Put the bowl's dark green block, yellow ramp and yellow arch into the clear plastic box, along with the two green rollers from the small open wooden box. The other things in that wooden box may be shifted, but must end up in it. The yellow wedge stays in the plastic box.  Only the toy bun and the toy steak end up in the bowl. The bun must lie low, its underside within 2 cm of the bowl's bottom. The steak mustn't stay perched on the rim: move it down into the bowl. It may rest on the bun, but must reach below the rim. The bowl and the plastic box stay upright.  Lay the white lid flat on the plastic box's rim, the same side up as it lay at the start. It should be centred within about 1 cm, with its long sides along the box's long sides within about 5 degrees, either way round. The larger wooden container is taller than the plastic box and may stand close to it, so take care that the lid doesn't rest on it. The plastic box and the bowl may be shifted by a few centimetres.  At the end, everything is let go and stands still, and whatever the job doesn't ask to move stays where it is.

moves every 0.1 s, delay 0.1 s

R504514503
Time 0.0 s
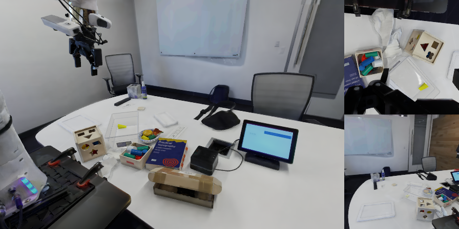C527 R415535417474596508417474549088e359455318

R508528506
R513541509
R512537508
R512539507500499499500
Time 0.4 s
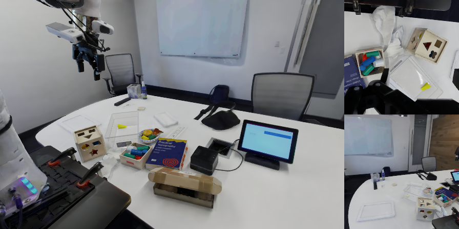C527 R416540418475596508417474550088e360454319

R513540507
R513544507501498497500
R511536505
R511538504
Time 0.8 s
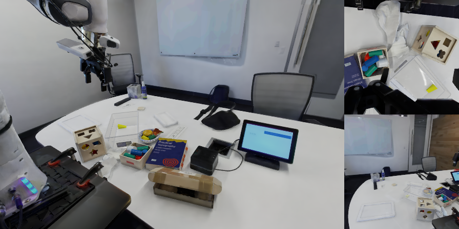C527 R420554420477597507417476550088e364452326

R512539505501499498500
R513544506501499497500
R510537505
R509539506500498498488
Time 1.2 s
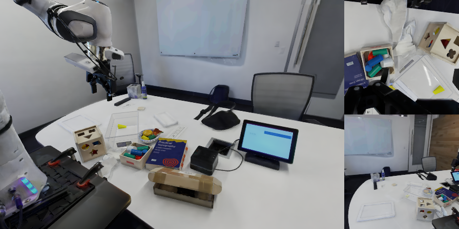C527 R423565421479598507416478550088e368450332

R510540507501498498488
R512544508501498498491
R509537507
R509539507501499499500
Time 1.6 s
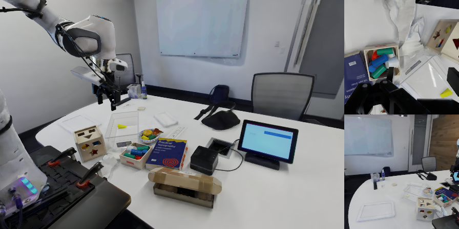C527 R426577422482598507415481549075e373449340

R510541509501499498500
R511545509
R509538507
R510540507500499499500
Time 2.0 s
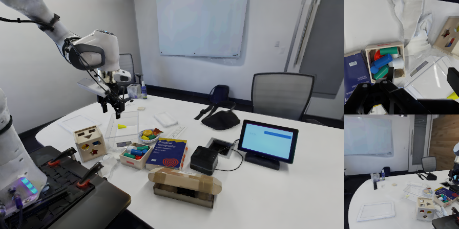C527 R428588423484599507415483549075e379449350

R512542508501499498500
R514545510501499497500
R513538509
R514540509500499497500
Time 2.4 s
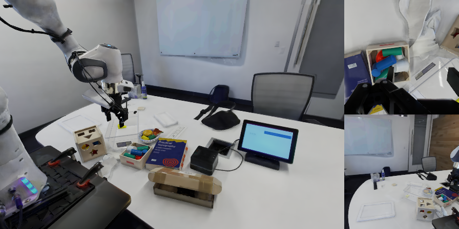C527 R430600424486599507414484549075e384450361

R515542511500499497500
R516546512500498497500
R513539511
R513542511500498497500
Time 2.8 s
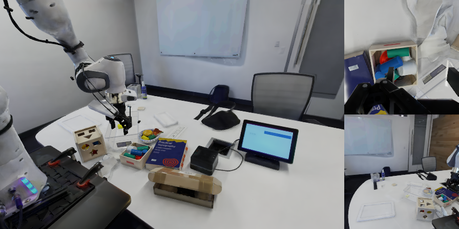C527 R433611425488599507414487549075e390454374

R515544512500499497500
R516546511501499497500
R515540509
R513537508
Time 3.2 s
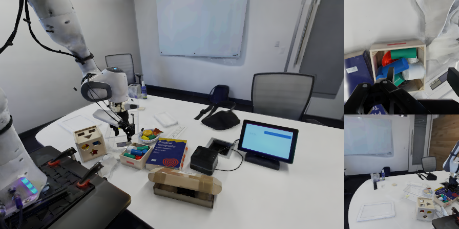C527 R435623427491599506413489548075e396461385

R512532507
R511527507501500499500
R509523507
R508519507
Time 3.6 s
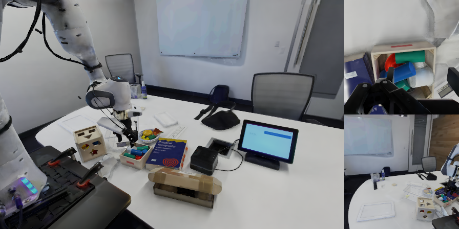C527 R437632427492600505413490548075e402468392

R507516507
R507513506502500499500
R507512505
R506511505
